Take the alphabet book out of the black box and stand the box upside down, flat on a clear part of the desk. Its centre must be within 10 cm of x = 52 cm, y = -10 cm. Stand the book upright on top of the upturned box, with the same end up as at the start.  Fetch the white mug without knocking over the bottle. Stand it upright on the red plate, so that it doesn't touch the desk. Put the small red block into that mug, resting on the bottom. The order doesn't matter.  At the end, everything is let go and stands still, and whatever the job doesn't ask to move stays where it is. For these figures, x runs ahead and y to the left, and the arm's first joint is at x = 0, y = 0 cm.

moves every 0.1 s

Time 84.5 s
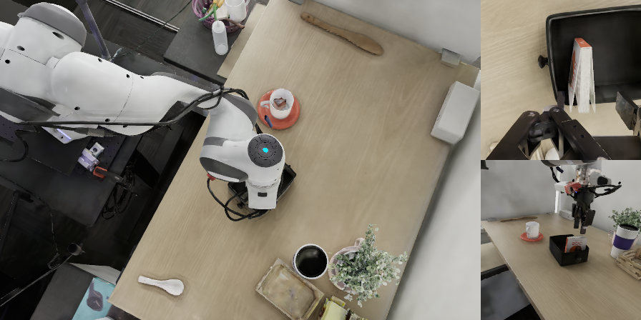C575 R509792306501600497574501567059e406673340

R491492504503497501500
R491492506503497501500
R491492506503498501500
R491493506503498501500
R491493504502498501500
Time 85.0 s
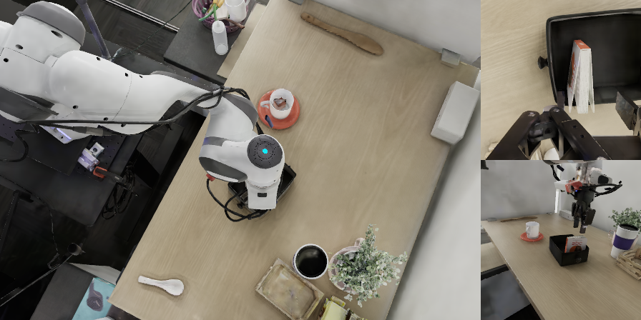C575 R508790307501600499573500568059e405672341

R492495503
R493498502
R495501502
R497502501
R500502501
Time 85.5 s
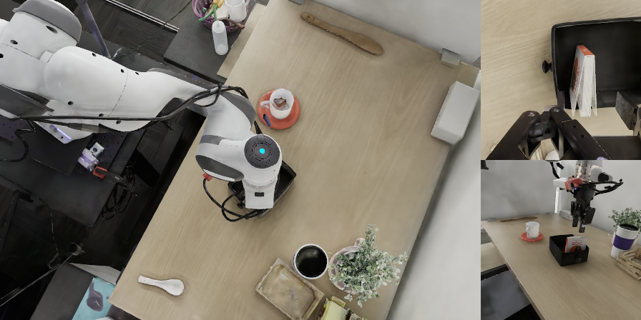C575 R506789308500600500572500569059e404671342

hold
R503500500
R503500500
R503500500
R503500500
R503500500
R502500499
R502500499
R502500499
R502500499
R502501499
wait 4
R501513500
R502525500
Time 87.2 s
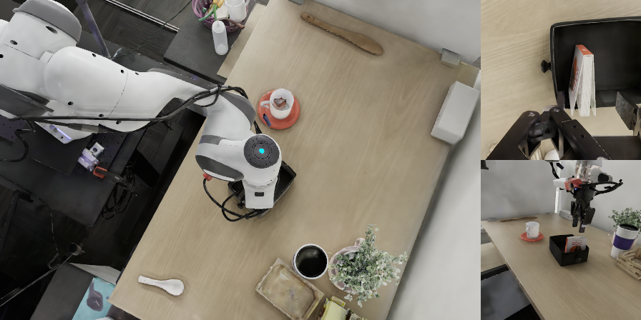C575 R506790308500600500572500569059e405671341

R502538500
R502548499
R501545497
R501538496
R501524496
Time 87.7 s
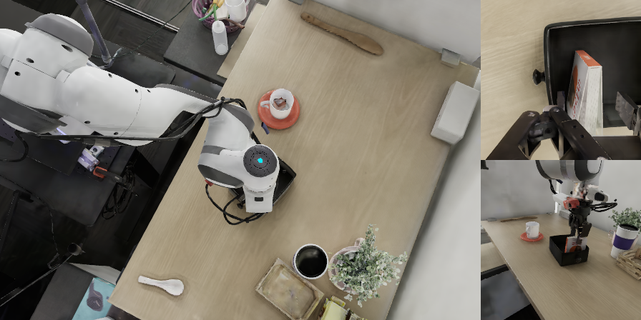C575 R507803309501600503572497570059e408676337

R501513497497501501500
R501505497497501502500
R501502496497501502500
R501502496497501502500
R501502495497501502500
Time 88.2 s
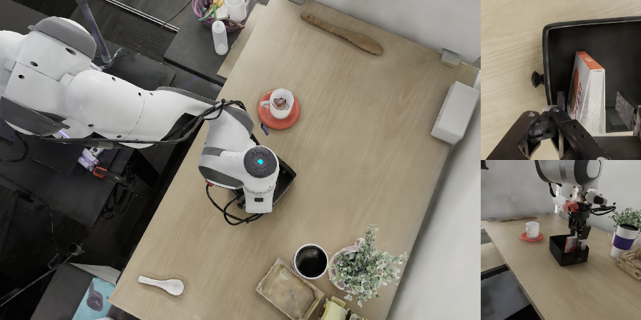C575 R507805309501600502572498569059e409677336

R501502496497501501500
R501501497
R501501498
hold
hold
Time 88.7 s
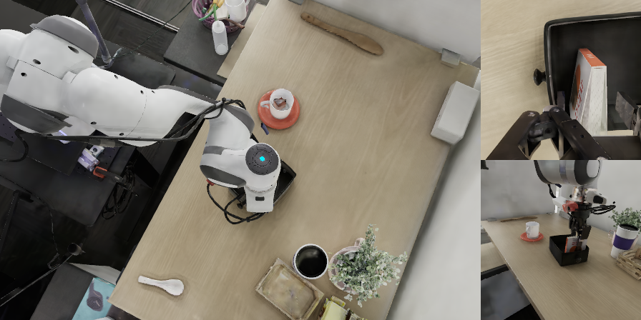C575 R507805308500600500573500569058e410677337

hold
hold
hold
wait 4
R500500501500499500460
R500500501500499500460
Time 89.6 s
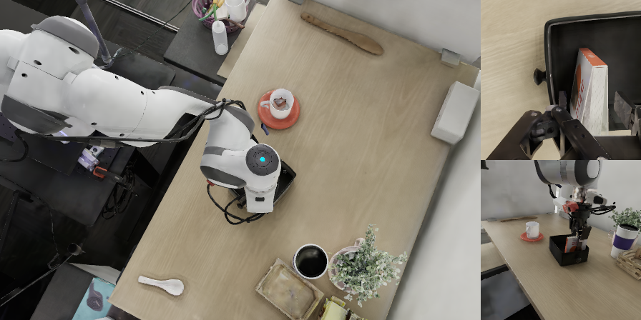C575 R507806308500600500573500569050e410677337

R500500501500499500460
R500500501501500500460
R500500501501500500464
R500500501501500500474
R500500501501500500483
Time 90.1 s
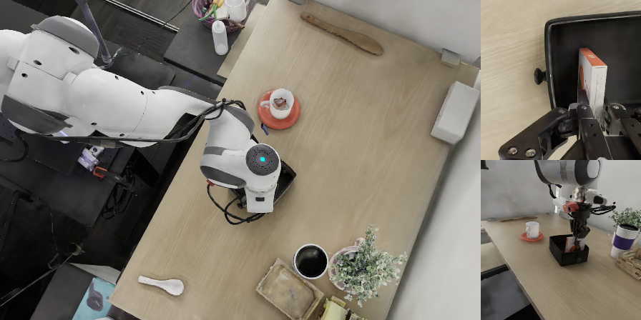C575 R507806307500600499573500569014e410677337

R500500501501500500486
R500500501501500500486
R500500501501500500486
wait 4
R500486503
R501473505
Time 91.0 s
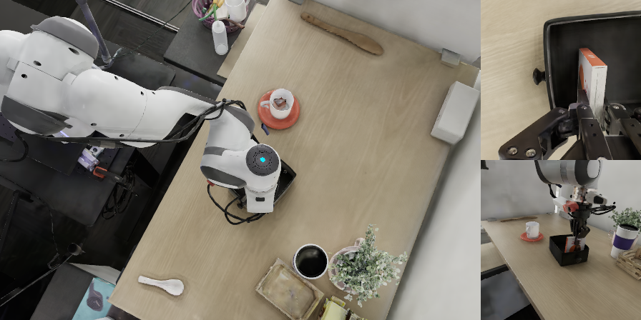C575 R508805308500600500573500569014e410677337

R501456507
R500442508
R496437500499491501490
R492439491498483501490
R486457467498474501490
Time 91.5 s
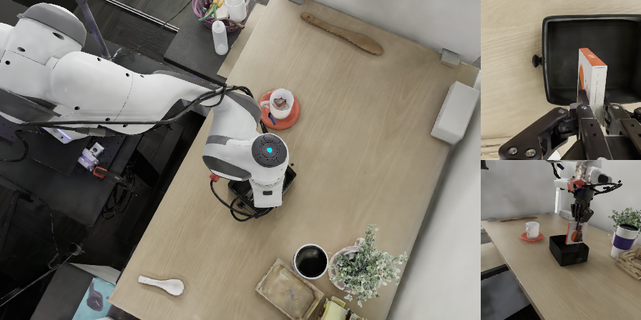C575 R510788308500600500566500575014e406673339

R482475446499469500490
R482496433500466500490
R485510429500465501490
R491526431500464501490
R497536433500462501490
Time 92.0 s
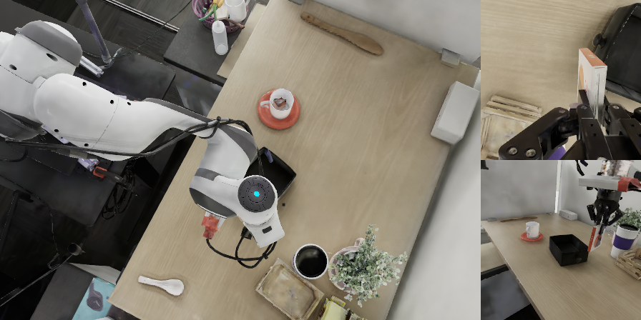C575 R503787284500600501530499596014e403676332

R500545442499462501490
R502549449499463500490
R505545466498472500490
R508539480498481499490e514526484
R510527489497489499490
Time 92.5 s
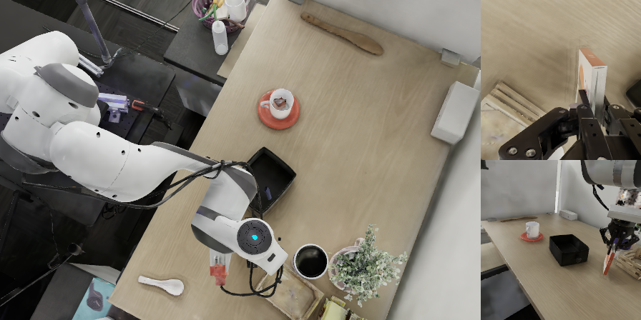C575 R502805271499600504495496600014e406688320

R509517493496493499490
R507507492495496499490
R505501492495497499490
R504501492495497499490
R503501492495498500490
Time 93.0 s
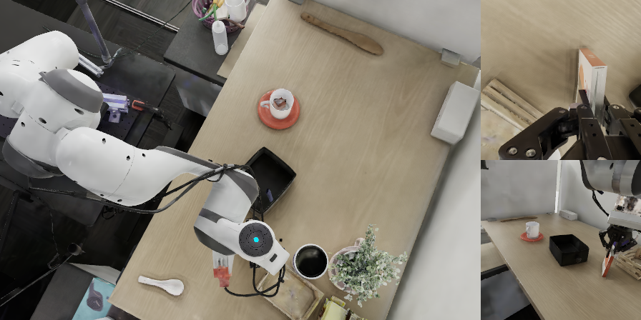C575 R503808271499600504492495600014e408690319

R503500492495498500490
R503500492495498500490
R503500494496498500490
R501500497497499500490
hold
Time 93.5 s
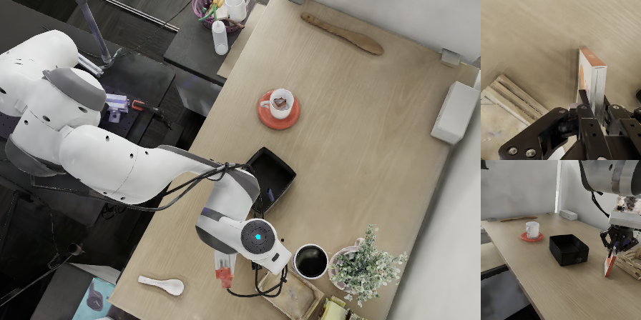C575 R504808269500600501490499600014e409690319

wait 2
R498500500
R498500501
R498500501
R498500501
R498500501
R498500501
R498500501500500500535
R498500501500500500535
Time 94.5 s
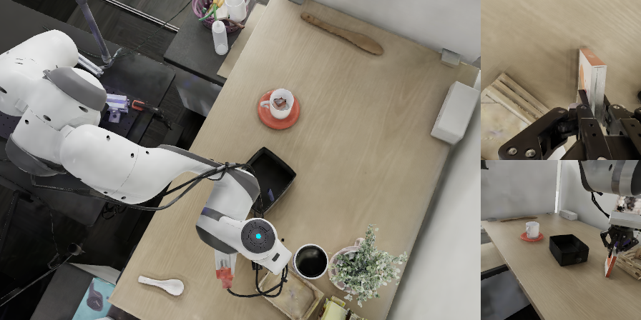C575 R504808269500600500490500600019e409690320

R498500501500500500534
R499499501500500500525
R499498501500500500516
R500498501500500500507
R500498501
